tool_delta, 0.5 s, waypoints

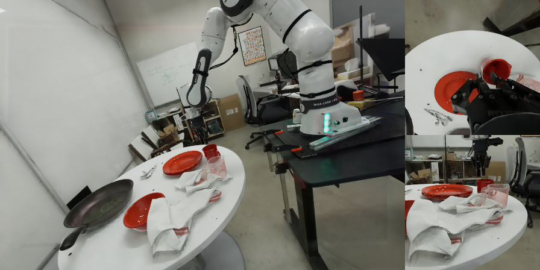R -88 322 865, 2 100 -3, 54 -4 -84, 32. Camera 428, -9 30 95, 95 30 0

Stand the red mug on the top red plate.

R499498537501500500501
